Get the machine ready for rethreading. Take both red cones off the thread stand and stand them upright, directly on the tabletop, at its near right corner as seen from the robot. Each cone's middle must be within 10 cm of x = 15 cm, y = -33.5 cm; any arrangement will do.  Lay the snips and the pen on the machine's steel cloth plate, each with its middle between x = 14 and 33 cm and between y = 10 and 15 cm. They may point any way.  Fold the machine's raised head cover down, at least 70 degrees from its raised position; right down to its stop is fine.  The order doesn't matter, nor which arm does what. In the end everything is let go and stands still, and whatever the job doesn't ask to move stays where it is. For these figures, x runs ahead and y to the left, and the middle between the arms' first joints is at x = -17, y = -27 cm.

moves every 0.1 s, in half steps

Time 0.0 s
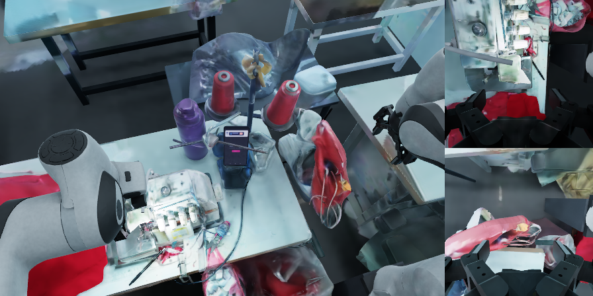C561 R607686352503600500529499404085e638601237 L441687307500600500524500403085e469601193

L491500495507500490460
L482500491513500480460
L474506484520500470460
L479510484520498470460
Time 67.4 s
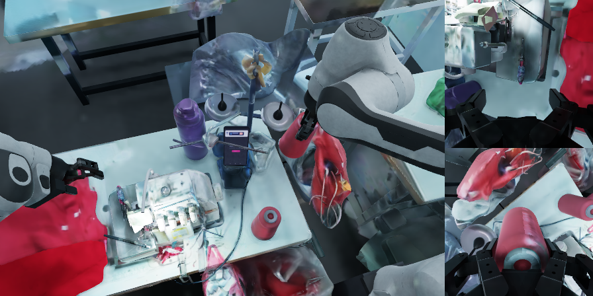C561 R553678364492600504458500409059e626594263 L409703335537592513414539469085e423603220

R493552467
R493554467
R495552468
R494552469
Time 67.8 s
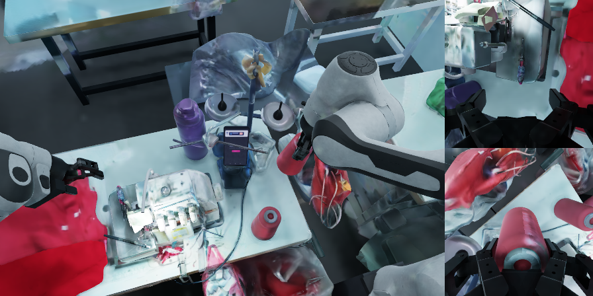C561 R552692355492600504458500409059e626594260 L409703335537592513414539469085e423603220

R494552469
R493552467
R495552466
R495550466
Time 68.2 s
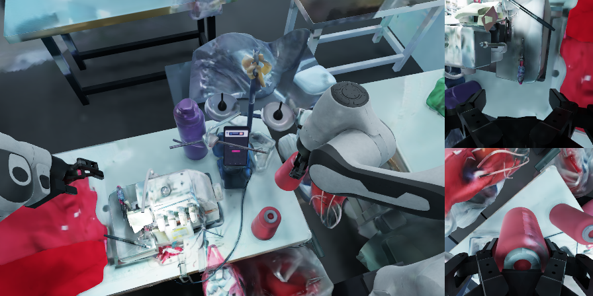C561 R552703348492600504458500409059e626594259 L409703335537592513414539469085e423603220

R497552467
R496552469
R494558477
R494560486
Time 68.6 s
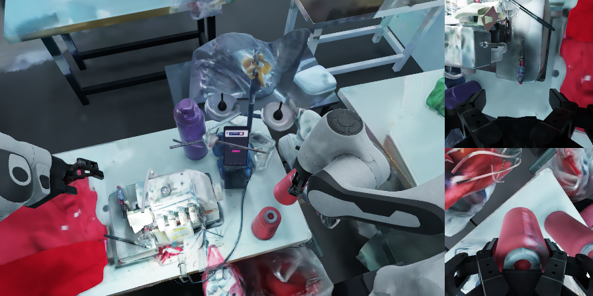C561 R552717340492600504458501409059e625594261 L409703335537592513414539469085e423603220

R495556493
R495532497
R493520501
R494520503
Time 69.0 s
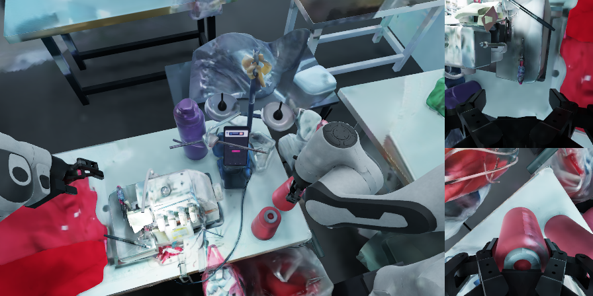C561 R552725339491600504458500409059e622594266 L409703335537592513414539469085e423603220

R495528504
R497524505
R497512505
R495508504
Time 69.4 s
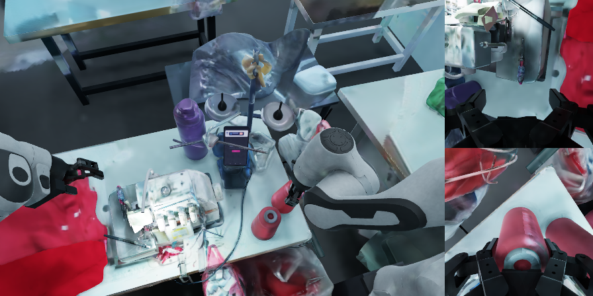C561 R552729339491600504458500409059e620594270 L409703335537592513414539469085e423603220

R494510506
R494512506
R495512504
R497508505
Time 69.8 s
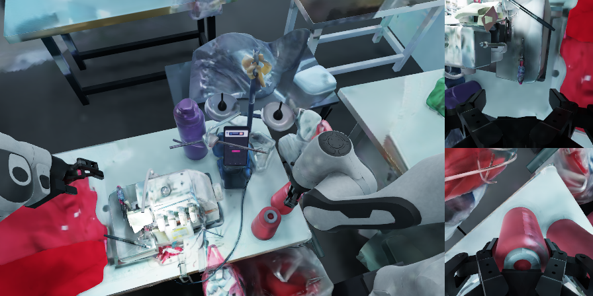C561 R552733339491600504458500409059e618594273 L409703335537592513414539469085e423603220

R497502505
R494498506
R494496506
R495496504
R495496504
R495496504
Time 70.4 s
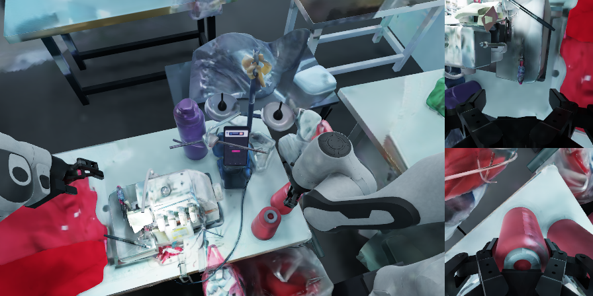C561 R552733339491599505458501409059e618594274 L409703335537592513414539469085e423603220

R497498505
hold
hold
hold
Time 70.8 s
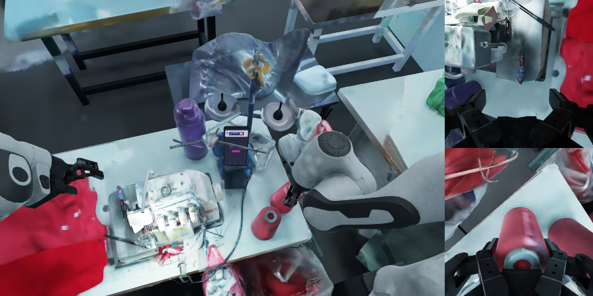C561 R552733339491599505458501409059e618594274 L409703335537592513414539469085e423603220

hold
hold
hold
R500500500500500500526
R500500500500500500526
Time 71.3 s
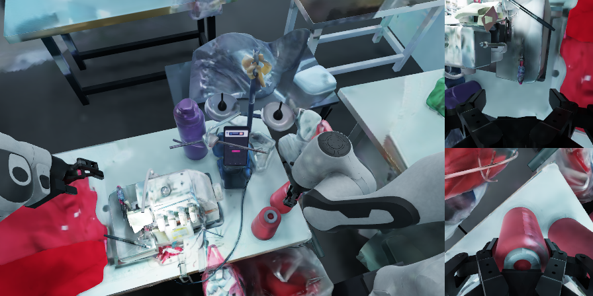C561 R552733339491599505457501410062e618594274 L409703335537592513414539469085e423603220

R500500500500500500526
R501500498500500500520
R502502496500500500512
R501500498
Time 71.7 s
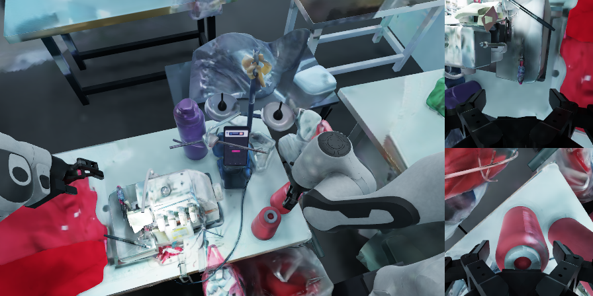C561 R552733340491599505457501410085e618594274 L409703335537592513414539469085e423603220

hold
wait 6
R504470497
R509440496
R518410492
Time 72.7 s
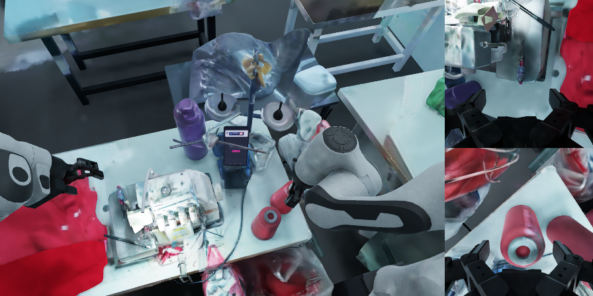C561 R553724339491599506457502410085e622594265 L409703335537592513414539469085e423603220

R524406490
R537412490
R544416489
R548430487
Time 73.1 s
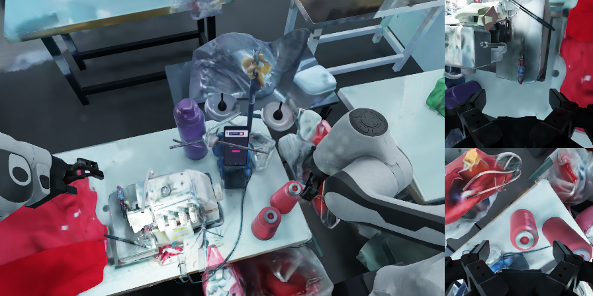C561 R559708337491599506457501410085e632597248 L409703335537592513414539469085e423603220

R547442489
R528472494
R509494500
R499506502
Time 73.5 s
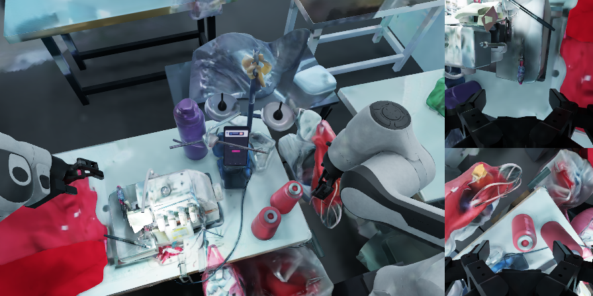C561 R565700335491599505458501409085e637600239 L409703335537592513414539469085e423603220

R500502504
hold
hold
hold
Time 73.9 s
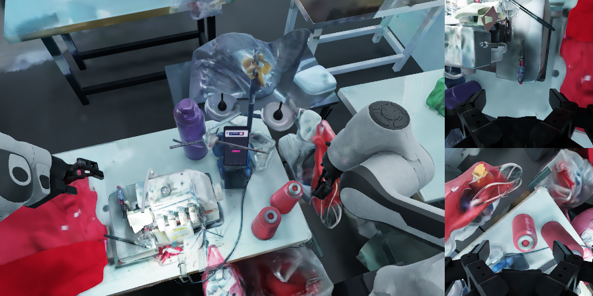C561 R565700336491599505458501409085e637600240 L409703335537592513414539469085e423603220

hold
hold
hold
hold
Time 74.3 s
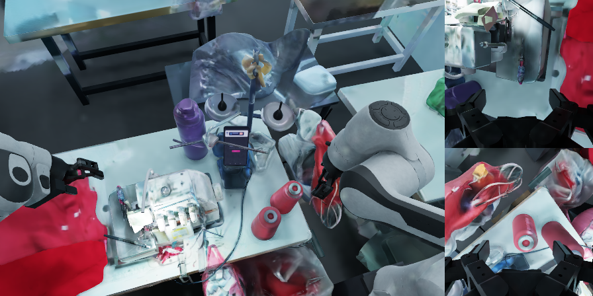C561 R565700336491599506457501409085e637600240 L409703335537592513414539469085e423603220

hold
hold
hold
hold
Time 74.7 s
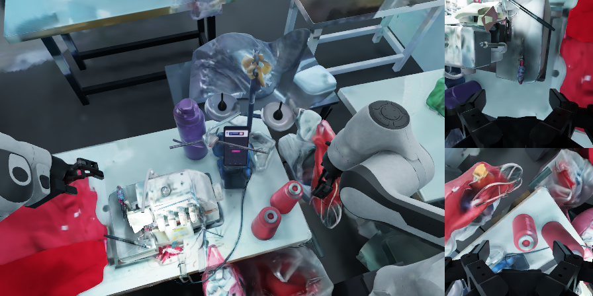C561 R565700336491599505457501410085e637600240 L409703335537592513414539469085e423603220

hold
hold
hold
hold
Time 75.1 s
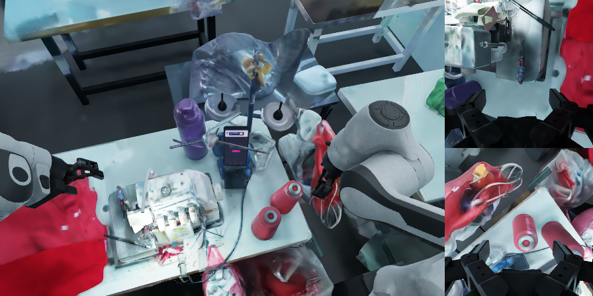C561 R565700336491599505457501410085e637600240 L409703335537592513414539469085e423603220

done
